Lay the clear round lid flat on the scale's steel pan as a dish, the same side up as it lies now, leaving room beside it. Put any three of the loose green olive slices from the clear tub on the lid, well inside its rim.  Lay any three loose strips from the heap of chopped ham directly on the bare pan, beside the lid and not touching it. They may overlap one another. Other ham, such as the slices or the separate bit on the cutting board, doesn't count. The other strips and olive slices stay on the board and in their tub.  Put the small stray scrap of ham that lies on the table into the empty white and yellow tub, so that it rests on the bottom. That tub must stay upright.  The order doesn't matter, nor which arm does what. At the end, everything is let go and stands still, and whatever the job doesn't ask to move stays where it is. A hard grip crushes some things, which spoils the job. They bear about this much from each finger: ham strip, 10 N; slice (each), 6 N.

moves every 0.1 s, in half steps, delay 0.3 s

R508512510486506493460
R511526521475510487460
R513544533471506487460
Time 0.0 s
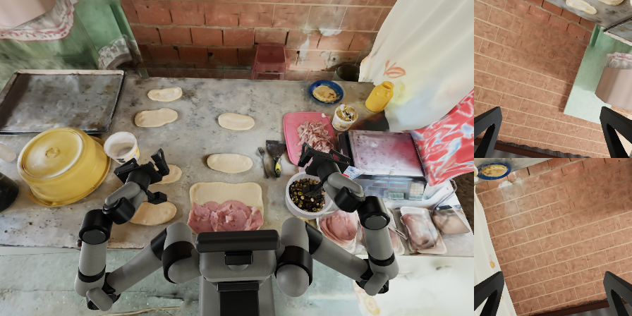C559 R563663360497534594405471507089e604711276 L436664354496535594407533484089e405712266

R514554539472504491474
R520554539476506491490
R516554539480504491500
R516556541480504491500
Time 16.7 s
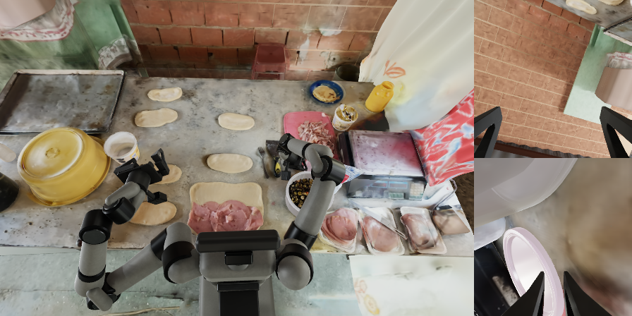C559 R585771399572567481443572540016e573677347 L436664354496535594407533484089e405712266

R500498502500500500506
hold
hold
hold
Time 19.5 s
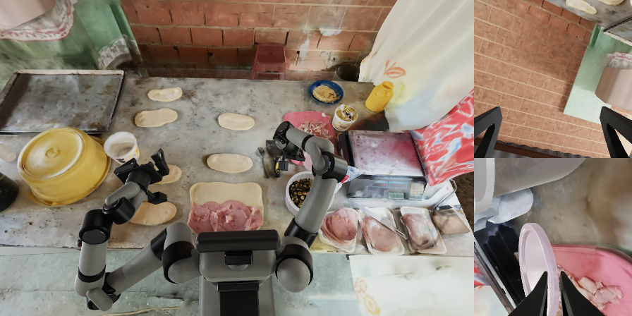C559 R580756403572567480444572541011e572670346 L436664354496535594407533484089e405712266

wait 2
R504478504502498500490
R508458506502496502490
R532430511504488506490
R550416510506482508490
R572416509510476510490
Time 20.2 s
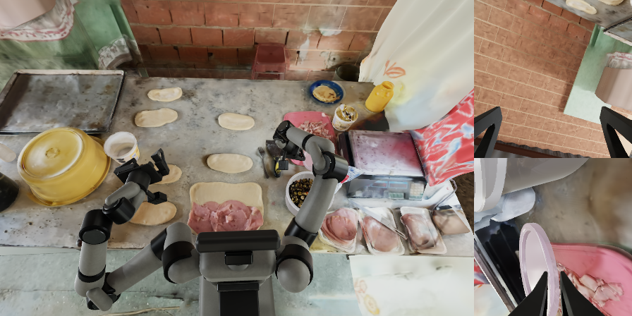C559 R580753403572567481443572540010e573668345 L436664354496535594407533484089e405712266

R582424506510474510490
R590438500507474512490e563474439
R592444500507472512490e561490439
R582456500504476508490
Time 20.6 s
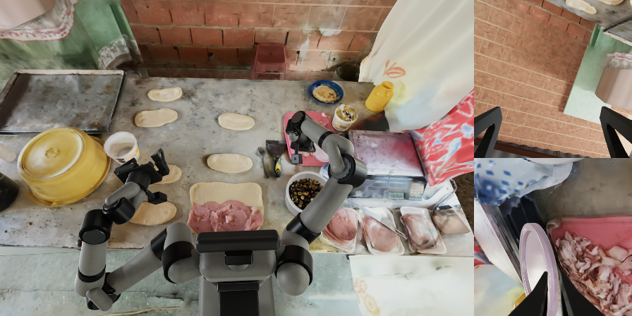C559 R587739405570571492435568534010e580660338 L436664354496535594407533484089e405712266

R574470501502480506490
R570478503500482506490
R572488503496486504490
R574500503492488500490
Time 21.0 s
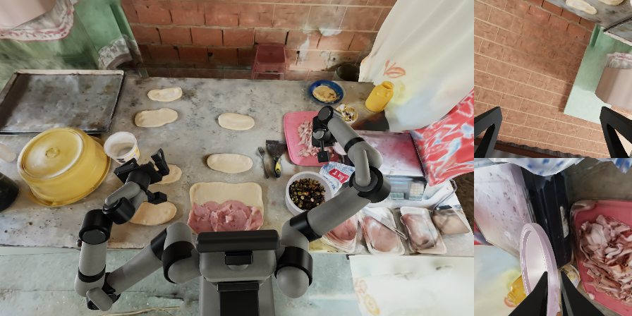C559 R607726405564576510424562520010e592658327 L436664354496535594407533484089e405712266

R572510501490490498490
R572516497486492493491
R574520497484492489491
R570524497484490489491
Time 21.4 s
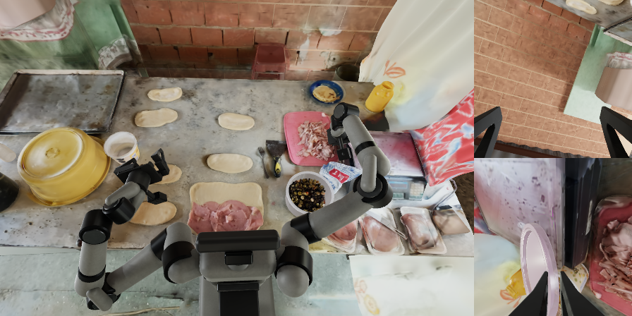C559 R621722406562577515422562509010e596663325 L436664354496535594407533484089e405712266

R568522491489488487491e498494504
R571516487491488486491e506480490
R566504491495486486491
R550510500500488490491
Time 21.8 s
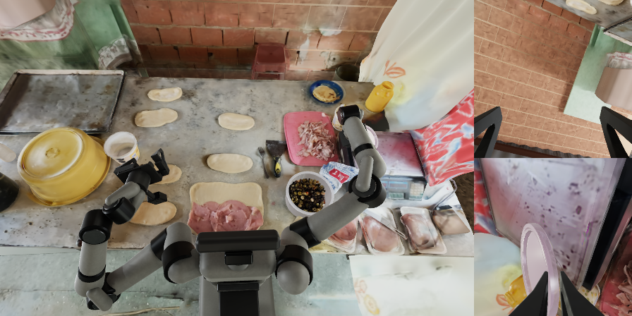C559 R634724406566574513425566499010e595670328 L436664354496535594407533484089e405712266

R536530496502492496491
R528542491500494498491
R525538489
R516526495498496498491
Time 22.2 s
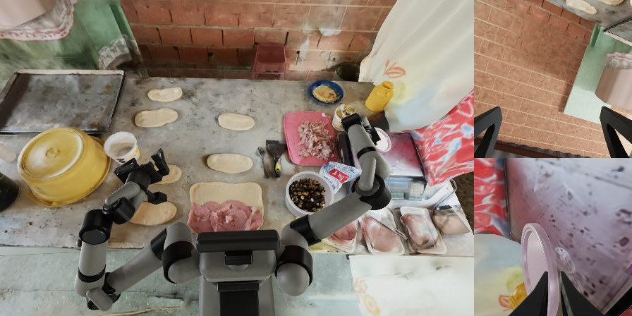C559 R648727404572567515433574490010e597668325 L436664354496535594407533484089e405712266

R508522498
R504522500
R502526498e496502506
R502524500e496500508
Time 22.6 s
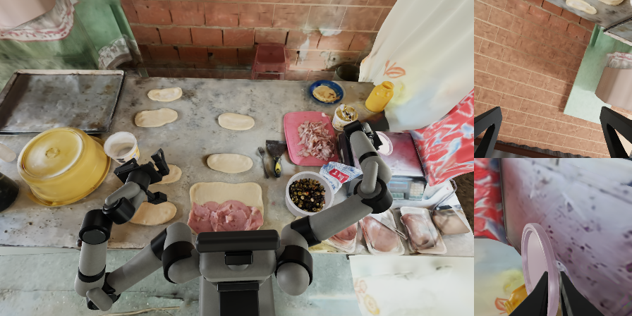C559 R652732403573566517434575489010e599670324 L436664354496535594407533484089e405712266

R500516498
R498512504
R498518502
R498512504
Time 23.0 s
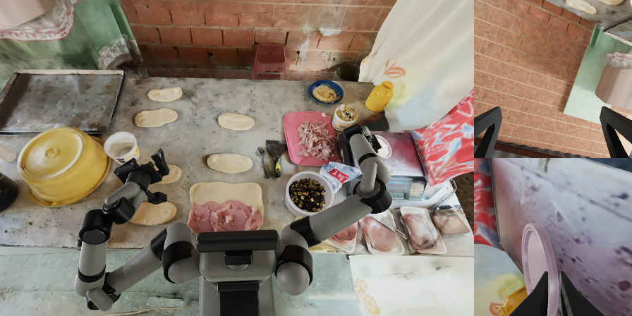C559 R653736402573567516434574488010e599671325 L436664354496535594407533484089e405712266

R498512502
R498512500
R498512500
R498512500
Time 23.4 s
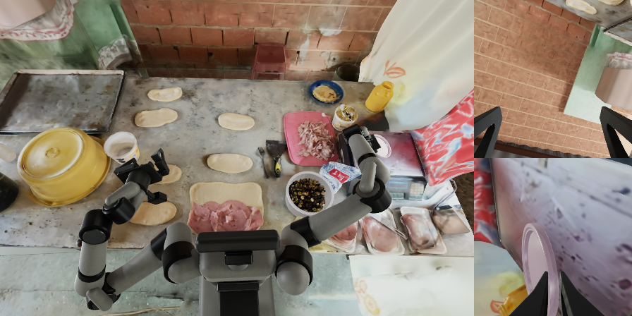C559 R653737403574566517435575488010e599671325 L436664354496535594407533484089e405712266

R498512498
R498512498
R498508498
R496508498
R496506498
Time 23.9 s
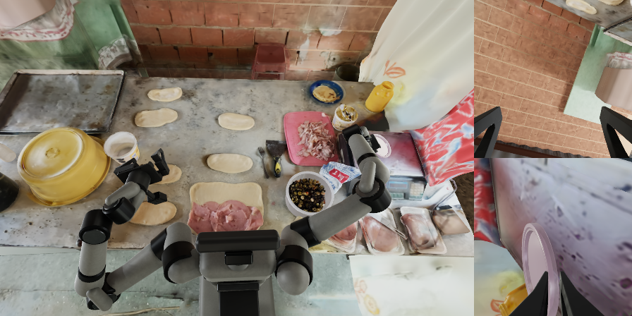C559 R653737403574566517436576488010e599671325 L436664354496535594407533484089e405712266

R498506498
R496506498
R496504498
R498504498
R498504498
R498504498
R498504498
R498504498
R498504498
R498504498
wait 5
R500502498500502502514
R500502498500500502511
R504498500500500498509
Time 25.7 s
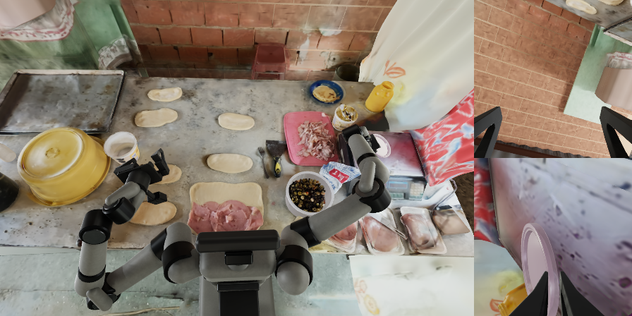C559 R652737403573566517435575488010e599671325 L436664354496535594407533484089e405712266

R514476509502500492500
R512476511504500492500
R508482506502500494500
R506500504
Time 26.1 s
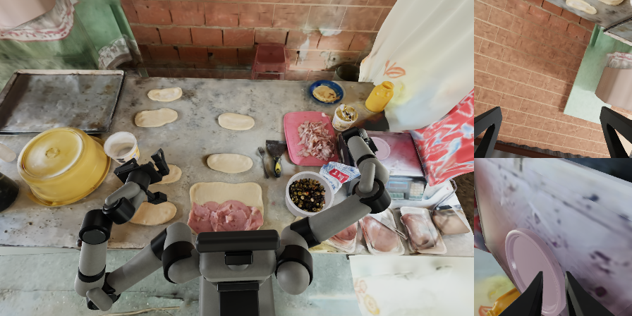C559 R651741401570569515432572487019e599672325 L436664354496535594407533484089e405712266

R504518502
R486514499
R470508491
R481474479502502510500
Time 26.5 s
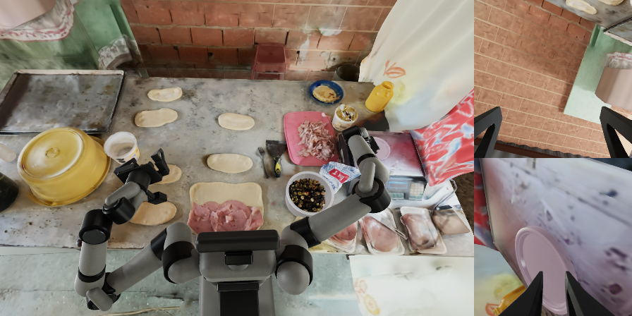C559 R652739403572567516434574488019e599672325 L436664354496535594407533484089e405712266

R510446466503504516500
R527438469509510522500
R521450477513514529500
R486472495511520531500
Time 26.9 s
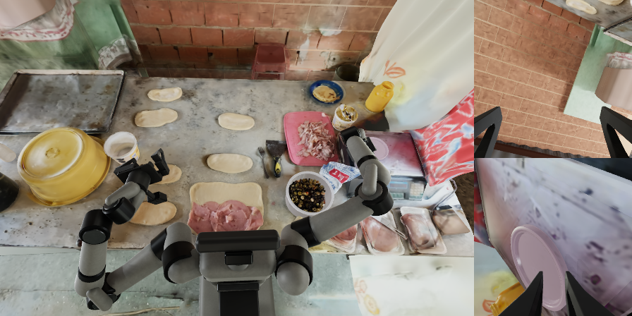C559 R649738400571569517432573488019e600671322 L436664354496535594407533484089e405712266

R459482510509526528500
R433490531507520522500
R431498531505518516500e468480539
R439506523503518514500e468480535
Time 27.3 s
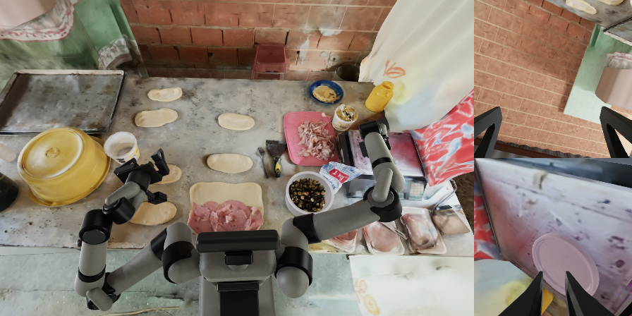C559 R651729398558580516418558503019e602668318 L436664354496535594407533484089e405712266

R439504527503518512500
R436502535507518512500
R434508533505516512500
R439516529505518514500
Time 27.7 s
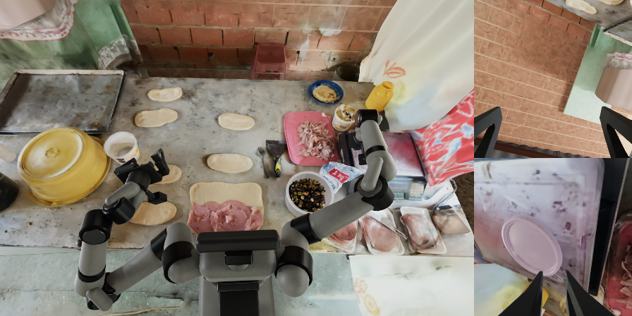C559 R637728403548587512413546517019e596665325 L436664354496535594407533484089e405712266

R439520529507520514500
R447518526507518512500
R449524524509520512500
R445534526511524515500
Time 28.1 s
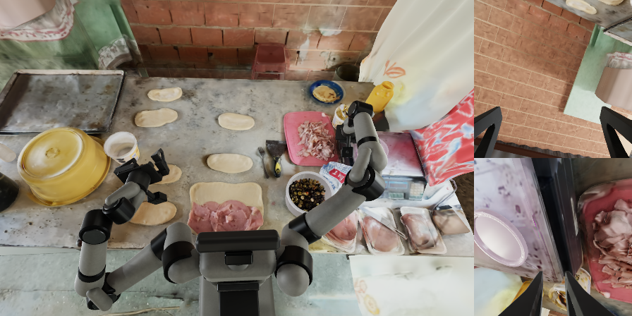C559 R623729410540591511412535531019e591662331 L436664354496535594407533484089e405712266

R457530514506516510500
R463536514507516512500e510516496
R457550518513524517500e520524491
R466546506507516514500
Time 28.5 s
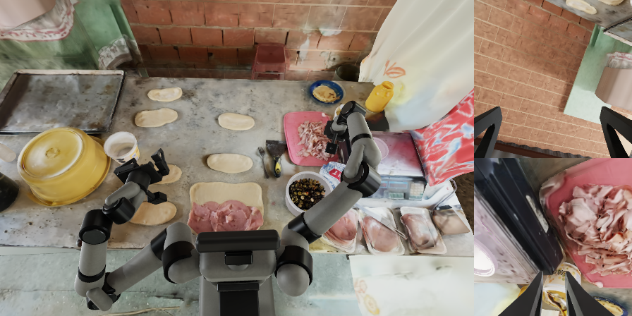C559 R613733416534593514415524546019e588662333 L436664354496535594407533484089e405712266

R478550503507514512500
R475554511511518515500
R469552511511516515500
R482554503506510510500
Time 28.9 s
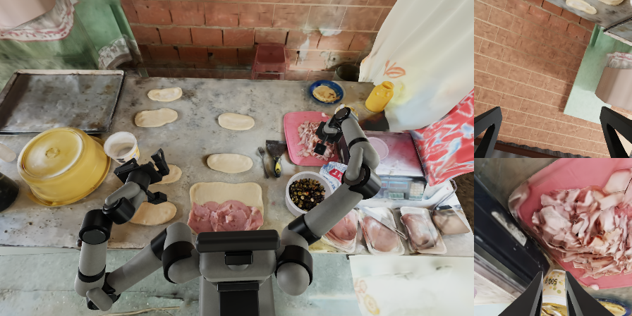C559 R607741419529594517419514558019e590665332 L436664354496535594407533484089e405712266

R490542506504506508500
R492534506502504506500
R494526508502504504500
R492520508504504504500
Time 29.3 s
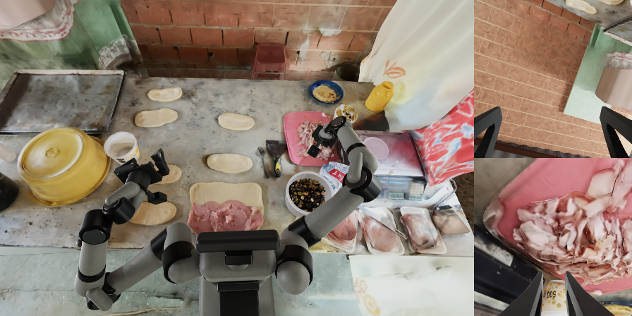C559 R604750421524595520425505565019e592669332 L436664354496535594407533484089e405712266

R492518506504502504500e490498510
R494518504e487498511
R494520502500502502500
R492514506
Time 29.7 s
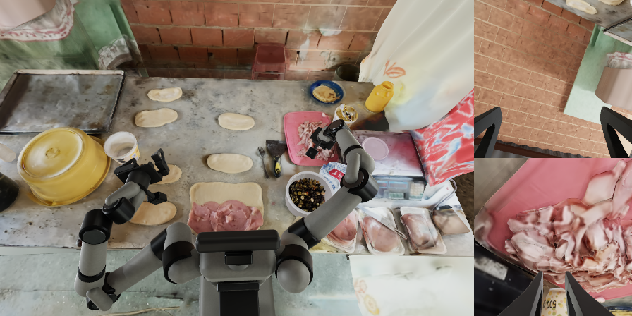C559 R604755423523595522426502568019e592672333 L436664354496535594407533484089e405712266

R494516504502504504500
R494510502
R492504502
R492500504
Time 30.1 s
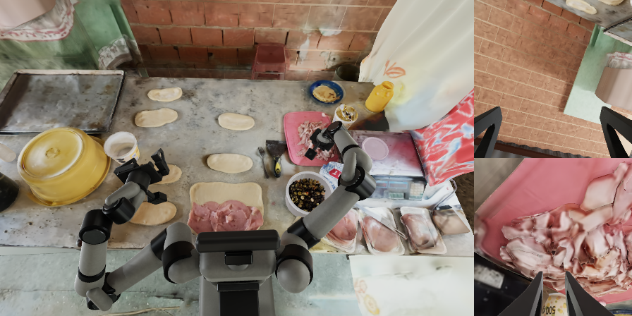C559 R604758423523595522427502568019e590672335 L436664354496535594407533484089e405712266

R494500504
R492500502
R496500500
hold
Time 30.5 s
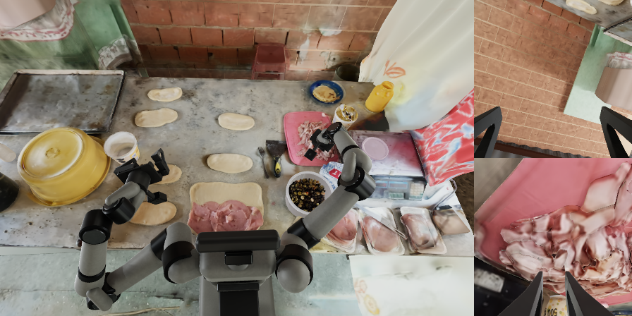C559 R604759423522595522428501569019e590673335 L436664354496535594407533484089e405712266

hold
R500506508500512500500
R501512512500524500500
R504516510498530498500
R506518510498530498500
R508520508498520498500
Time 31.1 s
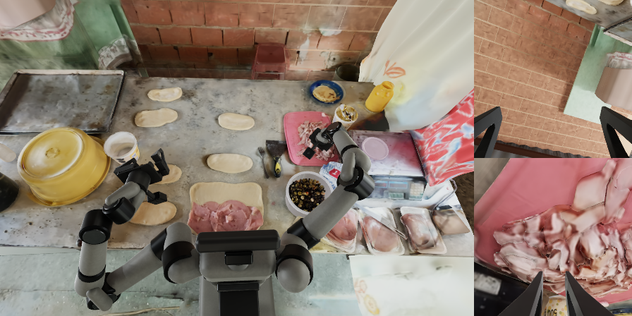C559 R603759425522595522432499573019e590673335 L436664354496535594407533484089e405712266

R506522504498510500500
R506522498496506500500
R506518498496506498500
R502510500
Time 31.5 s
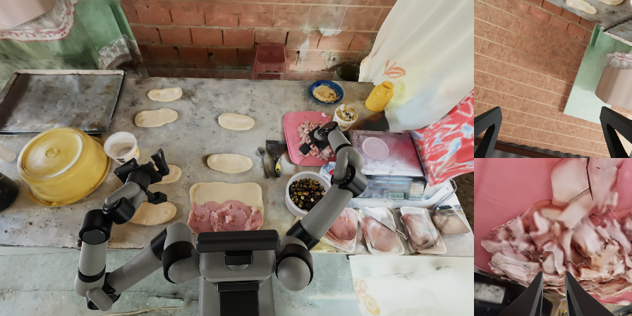C559 R604762427525595518445498584019e587677338 L436664354496535594407533484089e405712266

R504510500
R506512500
R504516498
R500512496
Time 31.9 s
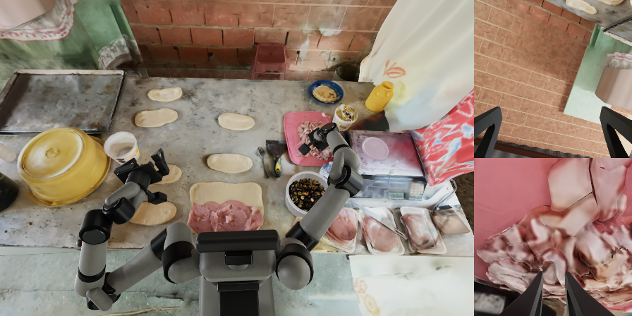C559 R604765428526595517448499585019e586679340 L436664354496535594407533484089e405712266

R498506498
hold
hold
hold
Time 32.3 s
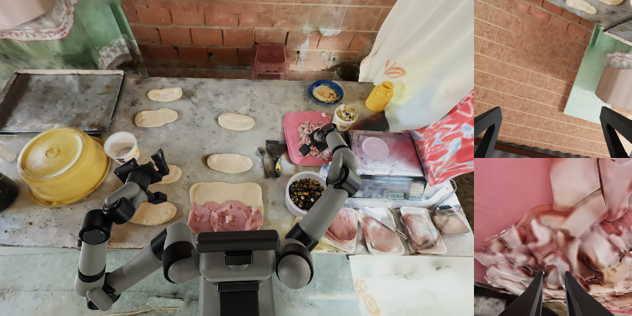C559 R606767428527595516449500586019e585681340 L436664354496535594407533484089e405712266

hold
R498502498500500502495
R500502498500500500495
R500500498500500500495
R500498500500500500495
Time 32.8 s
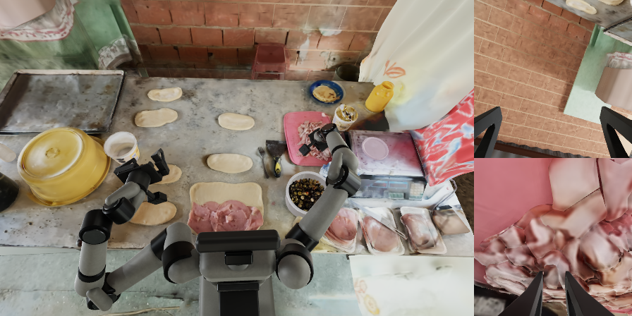C559 R606767428527595516449500586019e585681340 L436664354496535594407533484089e405712266

R500500500500500500495
hold
hold
hold
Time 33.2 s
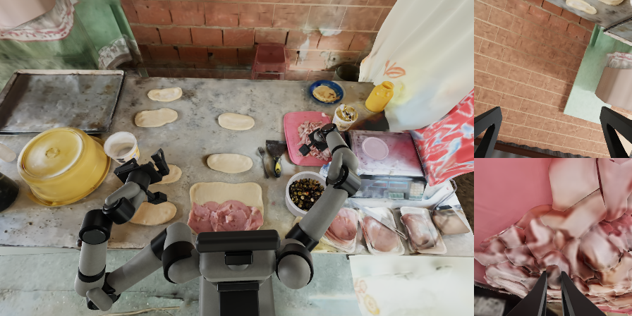C559 R606767428527595516449500586012e585681340 L436664354496535594407533484089e405712266

hold
R500468494
R503438486
R537412478502500498500
R573400473506502494500
R584426468506504494500
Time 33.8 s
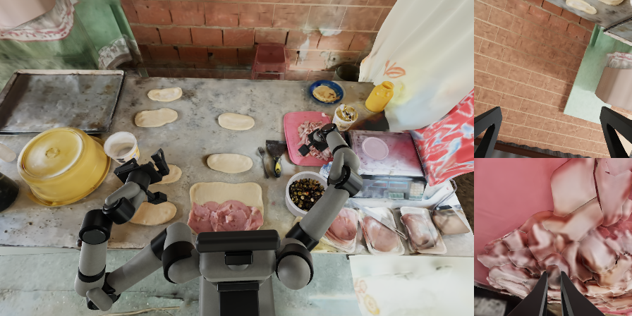C559 R604766427526595516448500586011e586680340 L436664354496535594407533484089e405712266

R567452471
R561466473500500496500
R547476482
R553476482504502496500
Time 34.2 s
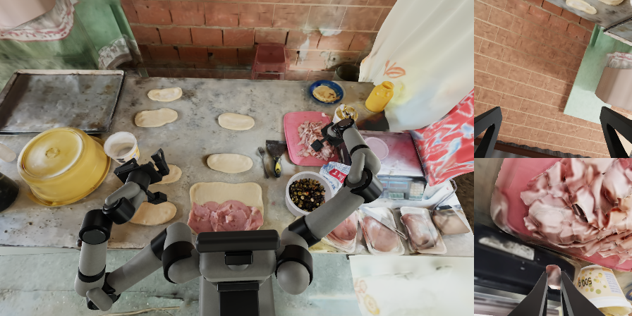C559 R614748423528594519449497586011e593669331 L436664354496535594407533484089e405712266

R561476479504500494500
R575472475504502494500
R551482482
R555484482504500492500
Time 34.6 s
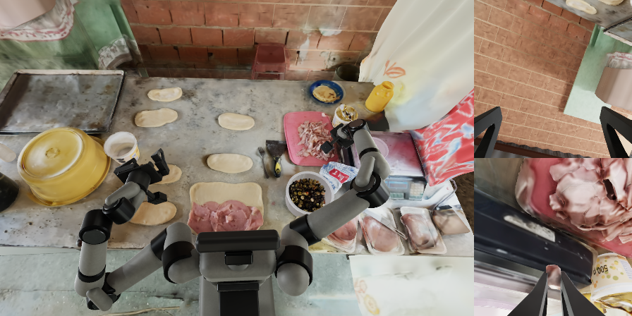C559 R623744418529594519448498585011e596667327 L436664354496535594407533484089e405712266

R565488479506498490500
R577488471506502490500
R551494480504502494500e519512477
R555496480506502490500e521514475
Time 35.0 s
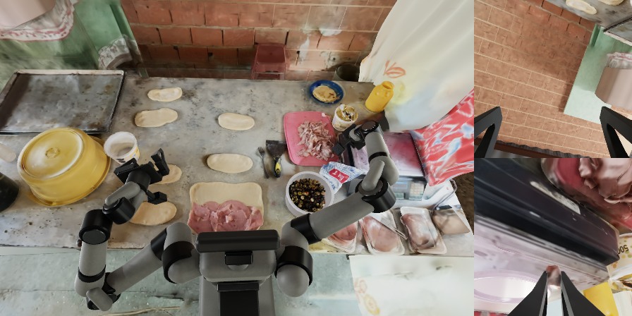C559 R636739414534591523448498585011e599667323 L436664354496535594407533484089e405712266

R563496479507500486500
R573500471509500486500
R551500480506500490500
R551496480506502492500
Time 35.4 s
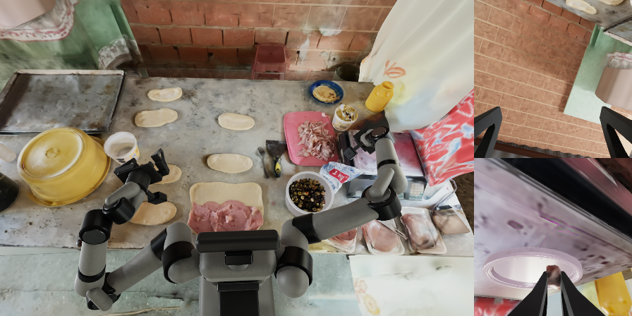C559 R648738410539588527448498585011e603669318 L436664354496535594407533484089e405712266

R561492479507500488500
R575492471507502484500
R557500475504504490500e513518481
R553494478504502492500e511518484
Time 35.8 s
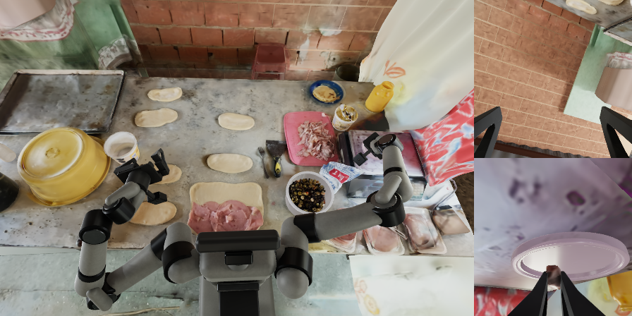C559 R659739406545584531447498584011e605670314 L436664354496535594407533484089e405712266

R563484477506502490500
R573484469505502488500
R551494474502502492500
R549498472500500494500
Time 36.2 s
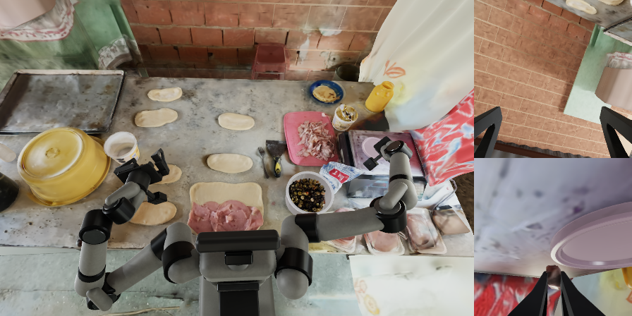C559 R671737401551579534447498585011e607673311 L436664354496535594407533484089e405712266

R558502467500500494500
R568500463498504492500
R549502474498502494500
R533512481
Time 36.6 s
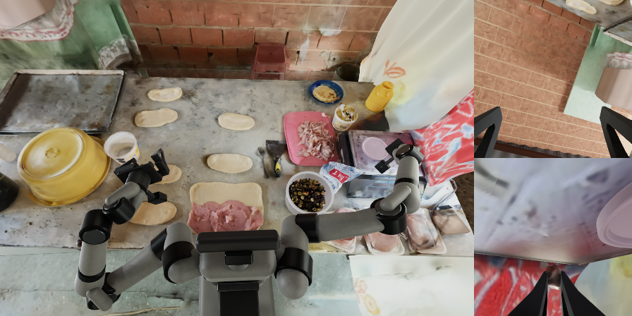C559 R680735398554576536447497585011e608674311 L436664354496535594407533484089e405712266

R523524485498500498500
R517530487
R515524489498500498500
R510516492
